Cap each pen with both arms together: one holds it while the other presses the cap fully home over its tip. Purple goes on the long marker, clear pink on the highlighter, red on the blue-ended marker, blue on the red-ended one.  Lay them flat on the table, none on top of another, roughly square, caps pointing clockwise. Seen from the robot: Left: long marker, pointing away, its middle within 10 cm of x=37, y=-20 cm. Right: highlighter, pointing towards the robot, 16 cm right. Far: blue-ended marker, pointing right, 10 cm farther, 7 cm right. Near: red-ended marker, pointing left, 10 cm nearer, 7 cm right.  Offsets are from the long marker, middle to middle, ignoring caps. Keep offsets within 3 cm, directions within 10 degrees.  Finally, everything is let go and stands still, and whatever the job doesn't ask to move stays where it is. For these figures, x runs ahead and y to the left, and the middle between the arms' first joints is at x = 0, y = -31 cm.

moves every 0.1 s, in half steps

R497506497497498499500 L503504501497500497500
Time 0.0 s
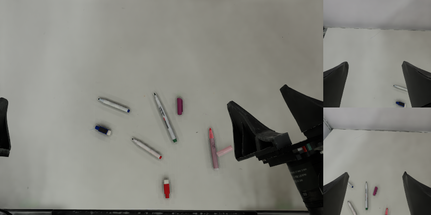C579 R535605277466508594592521532084 L431610275508504600599487493085

R495510493494498501500 L505508502494500496500
R479540476476490500490 L517526508478500484493
R464566461460484498490 L529542511463500470493
R440606437434478494483 L549568518438490453486
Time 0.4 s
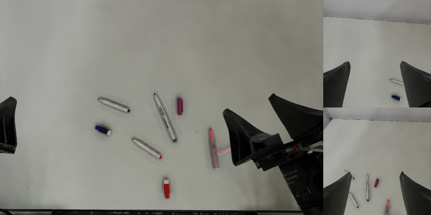C579 R533612274462520590592522534073 L434616277509516598598481494077

R425628417414478492489 L563586520420480441491
R416644401402484486483 L575606522408464438484
R419656393395492480489 L574624520398446440490
R424662389398506470484 L570630515401428452484
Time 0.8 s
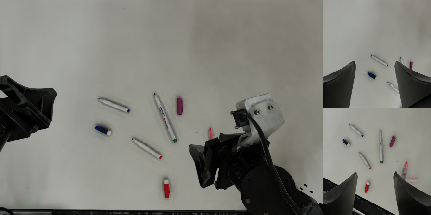C579 R518636261458563566591526533054 L447634282507560580590461521059

R429656387401516462490 L569628514406416464491
R431644391414524457491 L566618511421404484488
R435626395425530454500 L564614512430398500494
R449598417446532460500 L554606509446402517494
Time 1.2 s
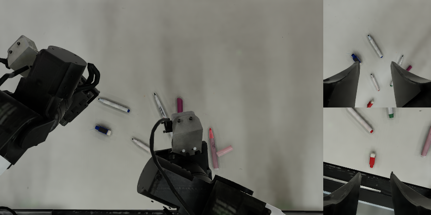C579 R508660246480591535597513521044 L460653286491587549573473562047

R461576434461530465500 L542596506458406529500
R483544460478524479500 L521570498473424533500
R490524478489518490500 L506548493485440535500
R498508490497514497500 L486528487492460527500
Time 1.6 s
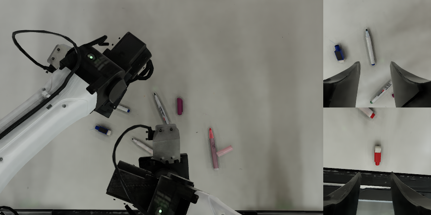C579 R503673239497598521599500510044 L471670290467592522545496589045

R500500496498510501500 L476516484497474523500
R503500497499506498500 L474504485498484516500
R503500497 L476500489499492513500
R505500496 L477498488499496513500
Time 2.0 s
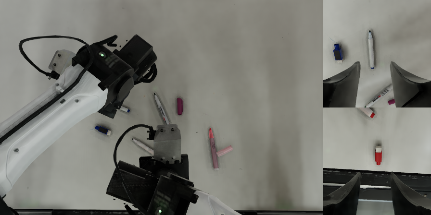C579 R502673238497598521600501508044 L470672290463591519538496592045

R505500496 L479498487497498514500
R505500496 L479498487497498514500
R505500496 L479498487497498512500
R504500498 L479498487497500512500
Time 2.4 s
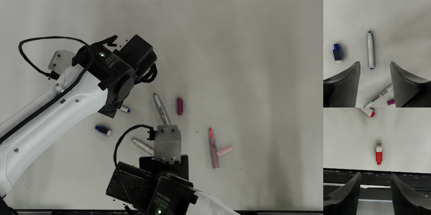C579 R502673238497598521600501507044 L470672290462591519537496593045

L479498487495500513500
L481498486497500512500
R503496501 L486500488496500511500
R501496502 L492498492498500505500
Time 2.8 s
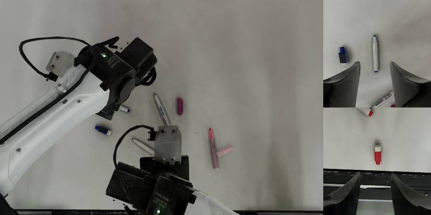C579 R503673238499598520600500507044 L468672288458589518537499593045

R499496503 L497498497
R497496503
R497496503
R497496503
R497496503
R497496503
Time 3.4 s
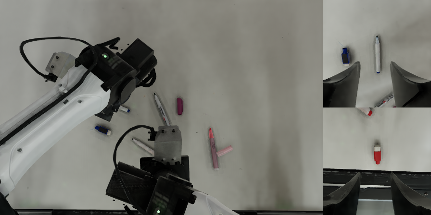C579 R503673238499598520600500507044 L467672288456588517537500593045

R499498503
hold
hold
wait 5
R502508504501500502489 L503508503502500499487
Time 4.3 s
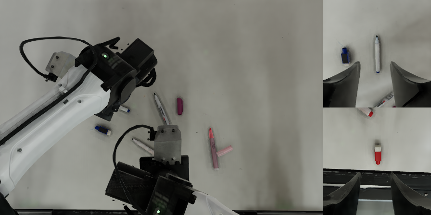C579 R503673238499598520600500507042 L468672288457588517537500593043

R503518507501498502489 L505516502500498500487
R505534511500498500487 L508532503500496500484
R509548511500496500494 L508546503500496500492
R510556509 L508554503499496498495
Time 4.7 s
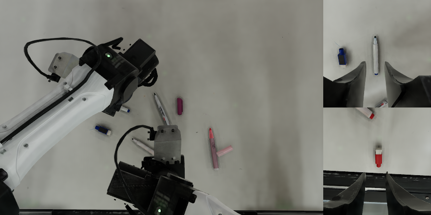C579 R503675239498598521600501507028 L468675289456588517536500593026

R508562509 L504556500
R505560507 L500556496
R502558506 L499556494
R502550506 L499550494
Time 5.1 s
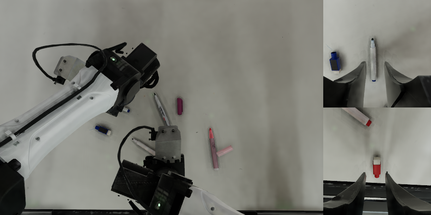C579 R503682239498598521600500508028 L469681289457588517536499593025

R504544505 L499544494
R504534505 L499532494
R507528501 L499526492
R509522500 L498522490
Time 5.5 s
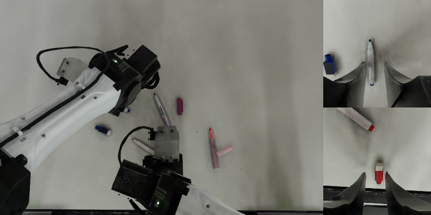C579 R502685239497598522600502508028 L469683290457589518536498593025

R512522502 L495520489
R513520501 L494520487
R513520499 L494520485
R513518499496500495472 L494516487496498502475
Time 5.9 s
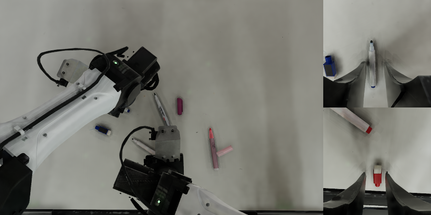C579 R503686240498598521600501508023 L469685289457588517536499593021

R506510499497500497472 L499510492498500501475
R502504499497500499482 L503502497499500498485
R500502500498500501488 L504502498499500498494
R502502499500500500488 L504502498499500498494
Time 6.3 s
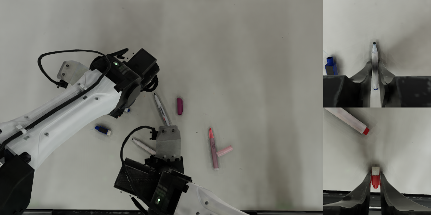C579 R503687240498598521600500509012 L468686289456588517535500594008

R500502500500500500488 L504502498499500498494
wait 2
R502496499 L502492499
R502488499 L502484499
R500464500 L502460499
R501440502501502502490 L501436497
R491424526504510514490 L503426497496510495494
R480408550508518529490 L501418497492518492494
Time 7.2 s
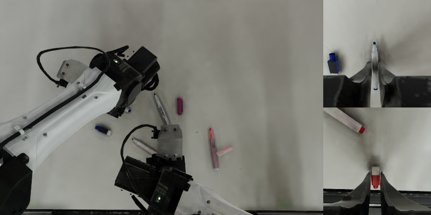C579 R505684241499598520600500506012 L469684288457589515536502593008

R463400597518534556490 L499418494487538484494
R449398629523546577490 L498416490481558476494
R436402654529552597490 L498414490479582466494
R429406664533556606490 L494418487479600461494
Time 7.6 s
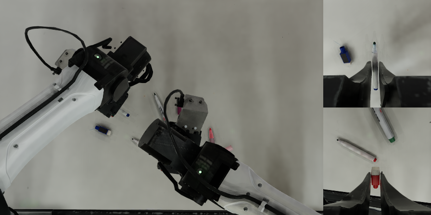C579 R503675260478592533594529484012 L470675286472595514557505582008

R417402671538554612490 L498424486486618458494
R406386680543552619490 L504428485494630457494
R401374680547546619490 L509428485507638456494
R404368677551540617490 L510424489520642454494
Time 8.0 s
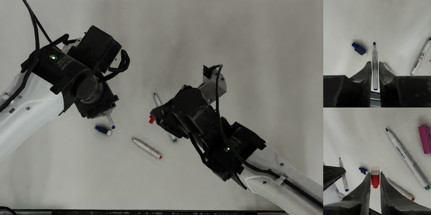C579 R498670282457572554570565469012 L469669282496599512588498547008

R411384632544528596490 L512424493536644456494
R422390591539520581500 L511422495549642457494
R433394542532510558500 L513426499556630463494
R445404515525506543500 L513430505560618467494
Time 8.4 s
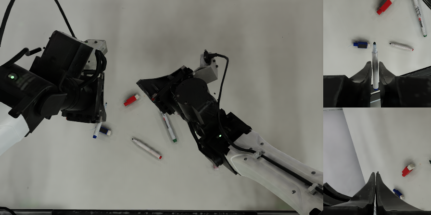C579 R489663299445545571539588473000 L469661277529594517595475480008

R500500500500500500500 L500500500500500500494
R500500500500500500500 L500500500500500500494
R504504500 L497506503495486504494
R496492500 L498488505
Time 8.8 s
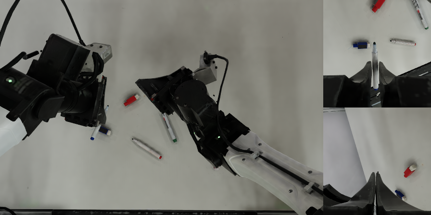C579 R489664298446545571538588473000 L469662276530594514593474475008

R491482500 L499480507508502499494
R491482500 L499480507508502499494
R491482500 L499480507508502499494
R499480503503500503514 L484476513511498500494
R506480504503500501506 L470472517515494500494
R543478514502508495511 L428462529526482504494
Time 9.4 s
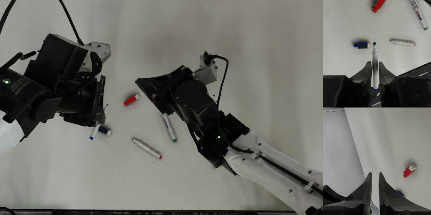C579 R490665299446546571538588472007 L468661276531594517593474476008

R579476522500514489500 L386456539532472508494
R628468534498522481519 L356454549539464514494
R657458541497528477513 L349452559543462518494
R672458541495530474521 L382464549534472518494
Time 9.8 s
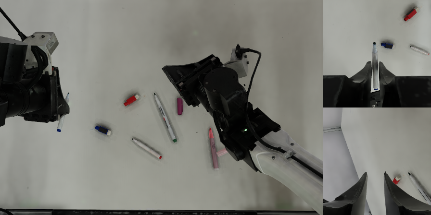C579 R509662305460551576541584465025 L448655281521591536598481492008

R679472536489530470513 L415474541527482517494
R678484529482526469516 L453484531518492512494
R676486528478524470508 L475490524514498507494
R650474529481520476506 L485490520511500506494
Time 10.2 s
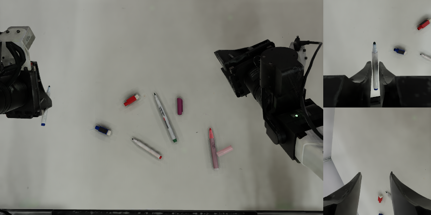C579 R540663312484563576544573448042 L441653283515590541599485496008

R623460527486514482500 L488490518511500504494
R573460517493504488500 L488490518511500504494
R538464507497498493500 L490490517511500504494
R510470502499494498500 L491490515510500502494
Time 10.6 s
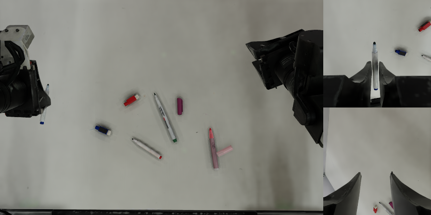C579 R554662314494569572545566440043 L440653284514589543599486495008

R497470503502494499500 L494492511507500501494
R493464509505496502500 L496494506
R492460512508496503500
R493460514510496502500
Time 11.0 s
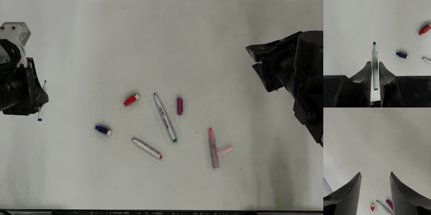C579 R554662313494571570546565439043 L440652286514588545599487495008

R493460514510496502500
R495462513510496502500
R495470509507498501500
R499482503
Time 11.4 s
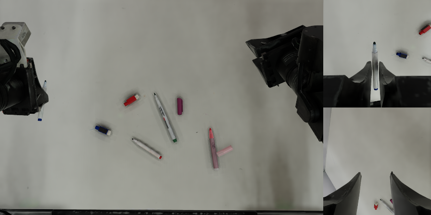C579 R553658315492568573547567442043 L440652286514588545599487495008

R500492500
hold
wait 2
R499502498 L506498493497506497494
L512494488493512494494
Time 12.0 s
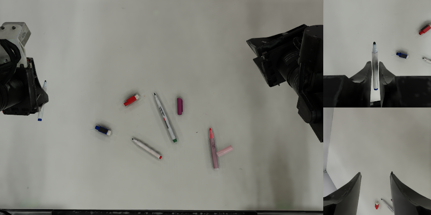C579 R553657315492568573547567443043 L440652286514588545599487495008

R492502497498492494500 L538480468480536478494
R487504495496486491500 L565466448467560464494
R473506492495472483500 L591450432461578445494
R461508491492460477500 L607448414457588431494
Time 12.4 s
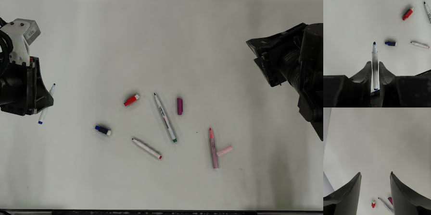C579 R552657315491568572553565445043 L446647282535588532593472474008

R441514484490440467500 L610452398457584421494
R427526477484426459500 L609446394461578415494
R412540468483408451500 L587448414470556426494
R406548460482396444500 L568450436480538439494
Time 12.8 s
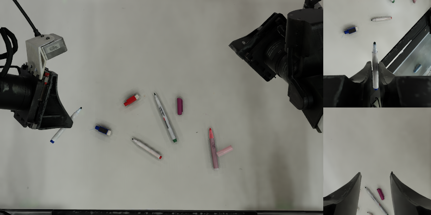C579 R542655314480572566579552467043 L458643271566575501567442454008

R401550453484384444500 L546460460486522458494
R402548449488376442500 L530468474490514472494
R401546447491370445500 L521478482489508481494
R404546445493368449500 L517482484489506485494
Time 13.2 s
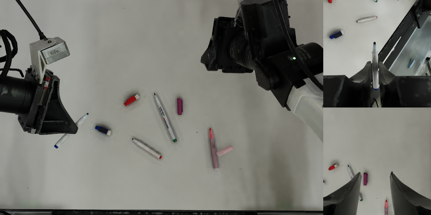C579 R526658310467580549594528517043 L461640269573568497558435451008

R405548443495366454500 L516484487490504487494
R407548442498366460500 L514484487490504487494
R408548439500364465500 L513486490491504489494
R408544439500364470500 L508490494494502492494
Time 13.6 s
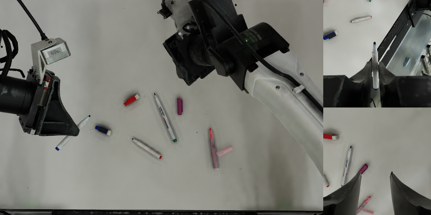C579 R511661305458587528569510572043 L462639267576565494555431452008

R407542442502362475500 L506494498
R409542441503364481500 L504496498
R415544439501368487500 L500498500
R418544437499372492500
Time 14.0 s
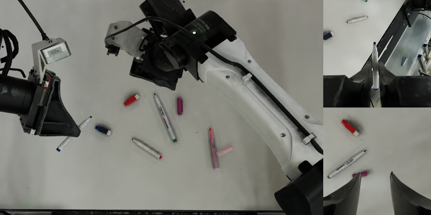C579 R496663301455589506513500599043 L463638267577563492553429453008

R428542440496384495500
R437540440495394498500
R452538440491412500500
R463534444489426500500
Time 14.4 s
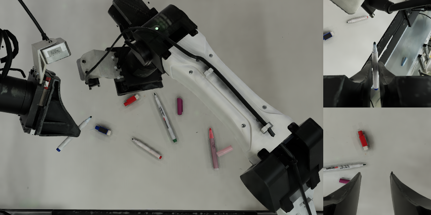C579 R485665297457589489466495594043 L463638267577563492553429453008

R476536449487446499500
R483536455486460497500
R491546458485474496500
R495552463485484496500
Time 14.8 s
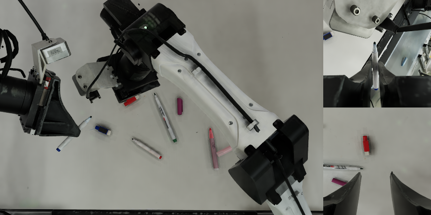C579 R483666296458589483449493586043 L463638267577563493553429453008

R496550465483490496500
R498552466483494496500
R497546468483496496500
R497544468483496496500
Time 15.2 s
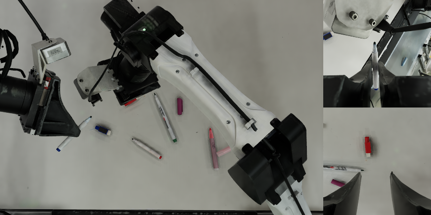C579 R483668295459589481448494585043 L463638267577563493553429453008

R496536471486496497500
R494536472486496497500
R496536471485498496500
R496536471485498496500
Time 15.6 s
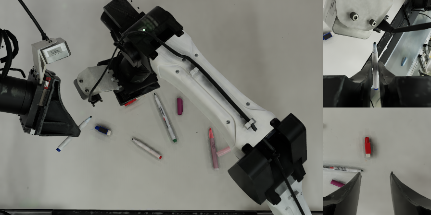C579 R483668295459589480447494585043 L463638267577563493553429453008

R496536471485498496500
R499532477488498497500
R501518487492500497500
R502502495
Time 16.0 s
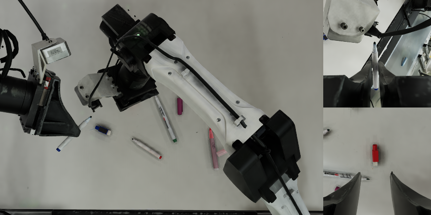C579 R483673291461588474446500584043 L463638267577563493553429453008

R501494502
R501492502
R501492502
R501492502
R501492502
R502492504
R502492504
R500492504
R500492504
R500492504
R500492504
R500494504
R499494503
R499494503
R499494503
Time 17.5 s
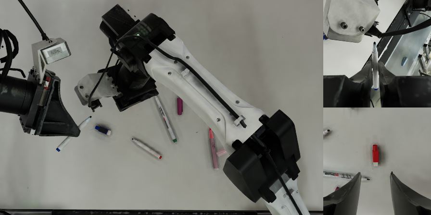C579 R483673291461588474446501584043 L463638267577564493553430453008

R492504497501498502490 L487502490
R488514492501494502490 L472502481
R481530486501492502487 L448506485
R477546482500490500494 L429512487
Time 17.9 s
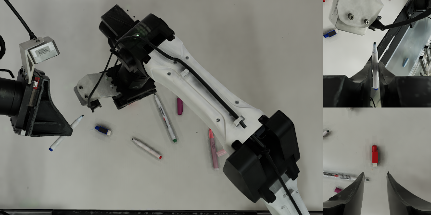C579 R482673291461588475446500584030 L458637267577564497555431453008

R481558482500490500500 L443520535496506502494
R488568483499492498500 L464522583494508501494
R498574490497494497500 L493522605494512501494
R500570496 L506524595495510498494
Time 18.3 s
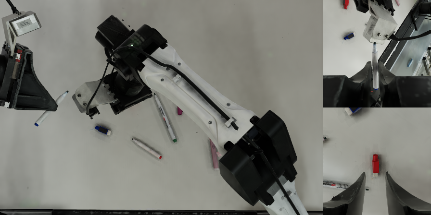C579 R480678289461588474444499583028 L451638281577564497555431453008

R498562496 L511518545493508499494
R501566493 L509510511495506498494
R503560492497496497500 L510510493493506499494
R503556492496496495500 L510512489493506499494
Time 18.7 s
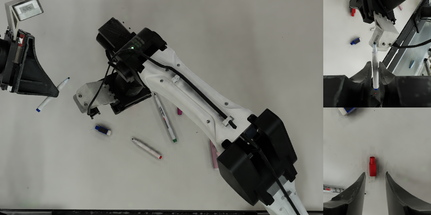C579 R479681290460588475444497583028 L451639286577564497555432452008

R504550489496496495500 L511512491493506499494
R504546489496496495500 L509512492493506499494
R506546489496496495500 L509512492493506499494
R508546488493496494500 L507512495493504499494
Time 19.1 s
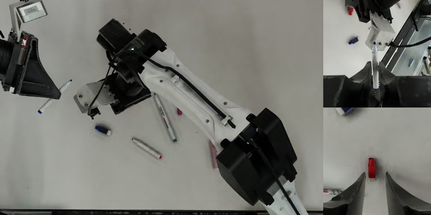C579 R479682290459588476444497583028 L452639285577564495555431452008

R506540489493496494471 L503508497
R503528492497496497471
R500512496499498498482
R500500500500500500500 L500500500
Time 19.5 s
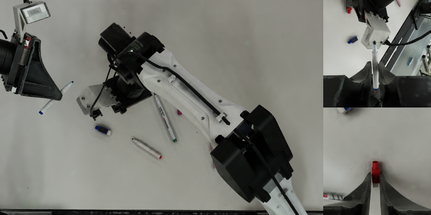C579 R480686289461588474443500582011 L453640284577564493554430453008

hold
R500498500
R500496500500500500514
hold
R500496500500500500488
R500496500500500500477
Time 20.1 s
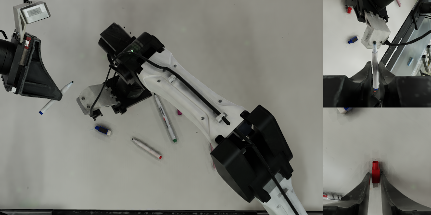C579 R480686289461588474443500582015 L453640284577564493554430453008

R500496500500500500485
R500496500500500500489
R500496500500500500489
R500496500500500500489
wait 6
R499496503
hold
hold
hold
hold
